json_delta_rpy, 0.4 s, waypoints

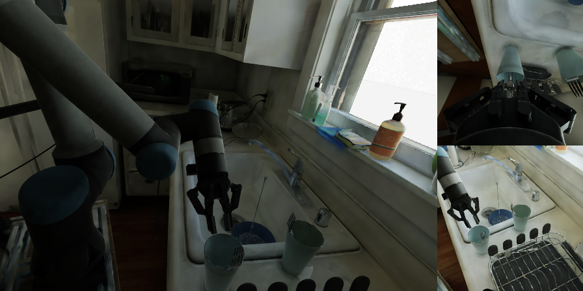R 304 -177 166, -12 -72 -69, 99 -16 -1, 28. Camera 82 -461 525, 50 76 -42, 86 -49 14

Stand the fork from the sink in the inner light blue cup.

{"arm": {"position": {"x": 1.7, "y": 3.9, "z": 13.2}, "rotation": {"roll": -0.3, "pitch": -0.4, "yaw": 0.0}, "grip": 0.80}}
